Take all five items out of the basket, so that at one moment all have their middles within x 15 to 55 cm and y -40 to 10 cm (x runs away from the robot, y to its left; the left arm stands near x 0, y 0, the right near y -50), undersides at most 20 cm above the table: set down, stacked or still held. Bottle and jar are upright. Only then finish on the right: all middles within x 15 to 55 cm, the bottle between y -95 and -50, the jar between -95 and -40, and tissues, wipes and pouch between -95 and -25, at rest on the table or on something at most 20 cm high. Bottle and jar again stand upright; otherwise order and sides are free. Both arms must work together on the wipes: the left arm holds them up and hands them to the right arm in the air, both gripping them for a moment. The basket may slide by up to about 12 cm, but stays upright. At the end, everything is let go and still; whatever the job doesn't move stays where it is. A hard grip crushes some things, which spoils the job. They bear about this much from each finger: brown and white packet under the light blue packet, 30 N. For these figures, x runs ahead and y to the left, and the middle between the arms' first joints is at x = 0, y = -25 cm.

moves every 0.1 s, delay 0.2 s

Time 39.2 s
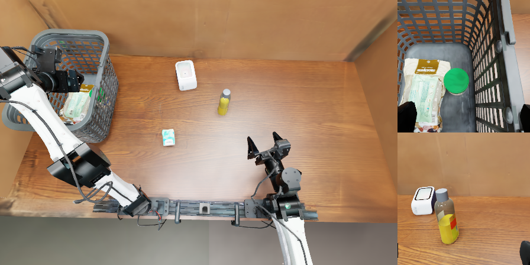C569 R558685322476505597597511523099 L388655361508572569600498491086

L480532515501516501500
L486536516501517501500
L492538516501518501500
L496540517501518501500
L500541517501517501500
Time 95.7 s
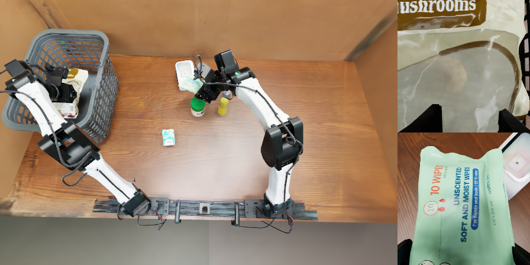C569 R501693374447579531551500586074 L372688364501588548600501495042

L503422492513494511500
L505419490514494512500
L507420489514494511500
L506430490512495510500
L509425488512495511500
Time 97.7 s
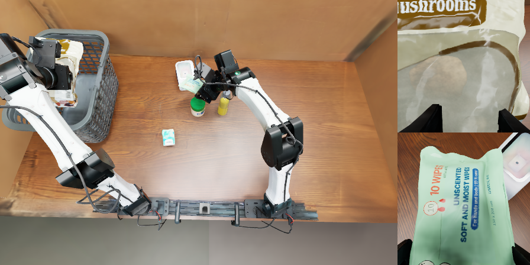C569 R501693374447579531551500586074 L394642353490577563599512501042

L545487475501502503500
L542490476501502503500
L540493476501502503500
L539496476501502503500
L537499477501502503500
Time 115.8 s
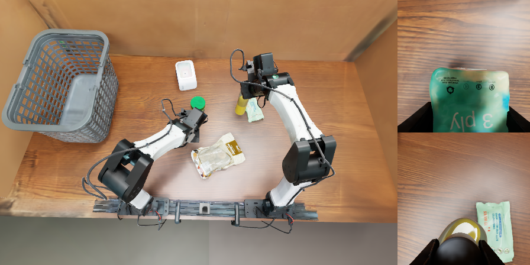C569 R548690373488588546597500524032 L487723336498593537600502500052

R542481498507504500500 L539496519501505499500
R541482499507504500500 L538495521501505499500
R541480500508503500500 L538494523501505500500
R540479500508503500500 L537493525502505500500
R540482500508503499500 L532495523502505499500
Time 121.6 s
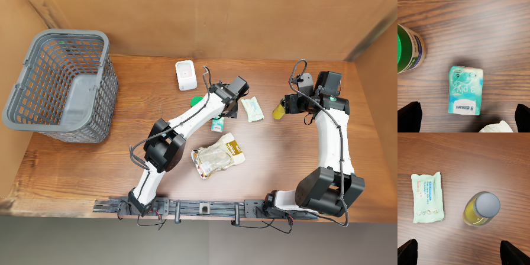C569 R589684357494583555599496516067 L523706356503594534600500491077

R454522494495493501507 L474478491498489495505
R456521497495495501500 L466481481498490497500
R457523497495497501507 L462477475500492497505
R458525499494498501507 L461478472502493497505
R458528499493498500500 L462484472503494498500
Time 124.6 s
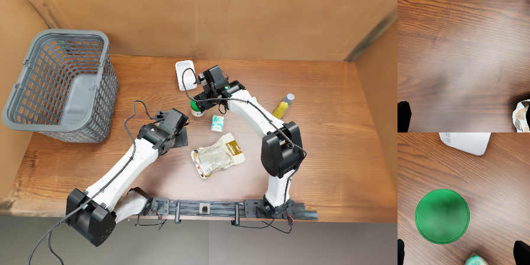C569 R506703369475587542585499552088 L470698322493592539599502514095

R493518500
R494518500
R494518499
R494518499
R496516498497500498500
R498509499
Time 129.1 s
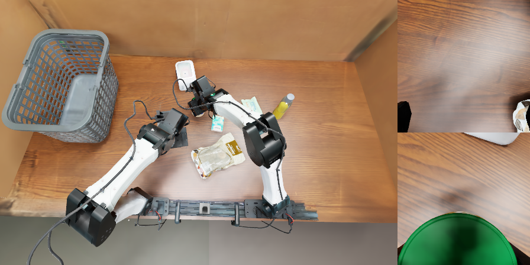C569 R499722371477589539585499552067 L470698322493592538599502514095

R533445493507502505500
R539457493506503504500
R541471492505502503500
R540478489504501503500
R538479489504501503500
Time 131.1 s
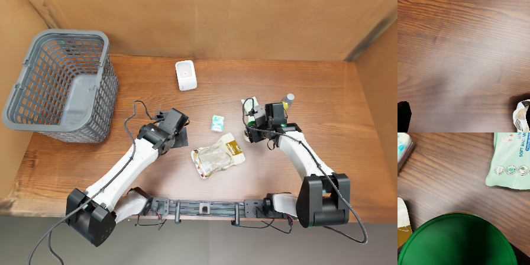C569 R559715338484591539593500537067 L470698322493592538599502514095

R508501501505497502500
R507500501504498502500
R505496503504498502500
R503495506505498502500
R502495507505498502500
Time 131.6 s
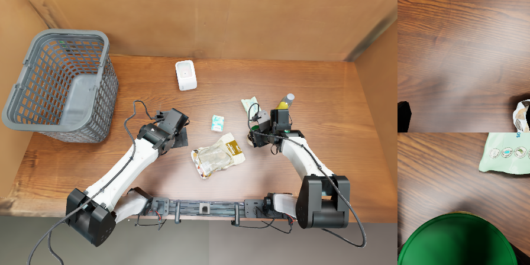C569 R562720336484590540593500538067 L470698322493592538599502514095

R501497506504498502500
R501499505503498502500
R501499505503499502500
R501500505502499502500
R501498505
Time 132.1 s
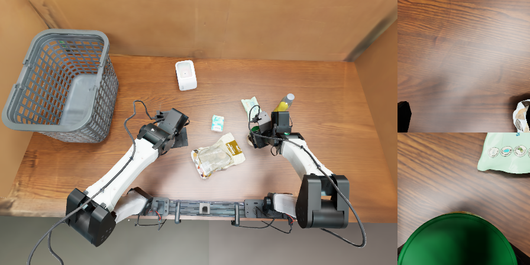C569 R563721336483589542592499538067 L470698322493592538599502514095

R501497505
R502497504501499502522
R502497504501499502522
R501497504501499502513
R500497504
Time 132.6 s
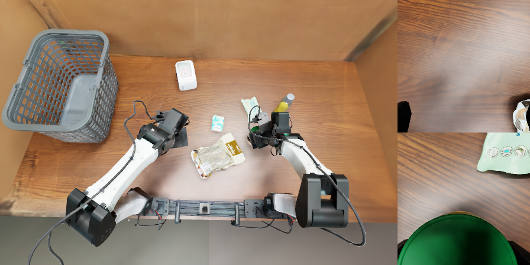C569 R563722336483589543592499538082 L470698322493592538599502514095

R500496504
R500496503
R500496503
R500496503
R500496503
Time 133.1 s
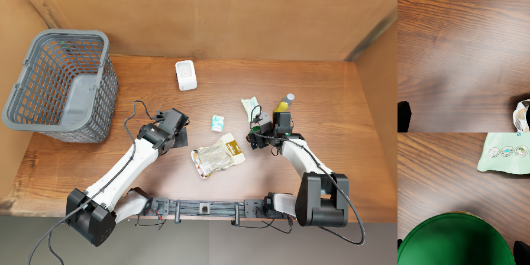C569 R563722336481588543592501539088 L470698322493592538599502514095

R500496503
R500496503
R501497503
R501497503
R500498502
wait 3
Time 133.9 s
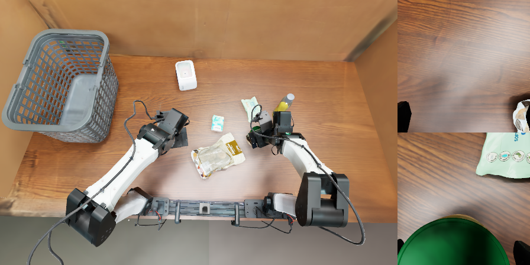C569 R563721337481588544592500539088 L470698322493592538599502514095

R501489497
R503479494
R505459492502500499509
R506445492504500499509
R506437492504499500506
R506437492504499500500
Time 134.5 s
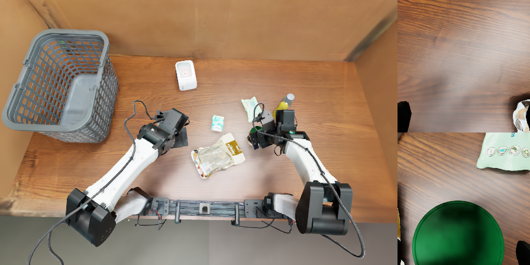C569 R564714334482589541592501539095 L470698322493592538599502514095

R504459496504498500500
R501480499503498500500
R499498497
R499502496
R499501497
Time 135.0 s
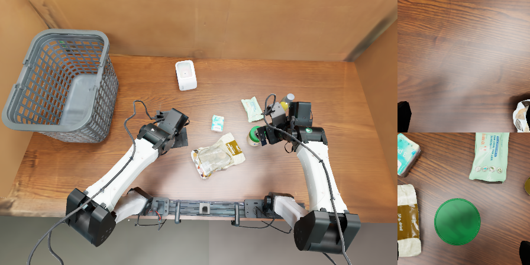C569 R566696332482588545592499539098 L470698322493592538599502514095

R499501497
R499501498
hold
hold
hold
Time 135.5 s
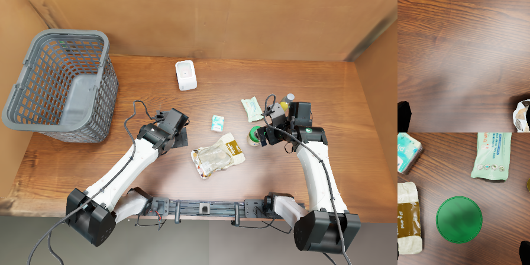C569 R566696332482588544592499540098 L470698322493592538599502514095

hold
hold
hold
hold
hold
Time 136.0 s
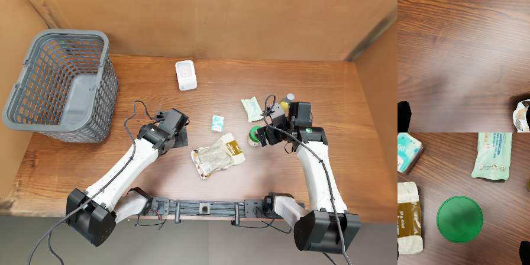C569 R566696331481588544592500540098 L470698322493592538599502514095

hold
hold
hold
hold
hold
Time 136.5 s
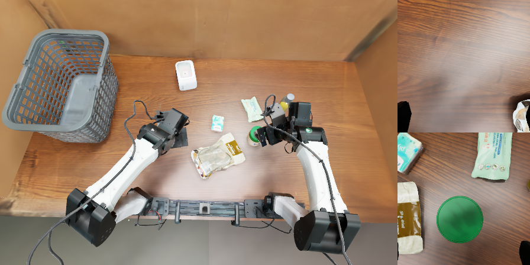C569 R566696331481588544592500540098 L470698322493592538599502514095

done
